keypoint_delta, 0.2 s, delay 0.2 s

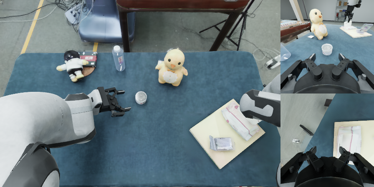R 565 759 258, 26 96 3, -80 24 -55, 85. L -68 787 301, 82 47 32, 37 0 -93, 85. Camera 851, 0 92 39, 100 0 0

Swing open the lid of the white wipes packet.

R525518515496505501488501495 L548535521500501499500501499
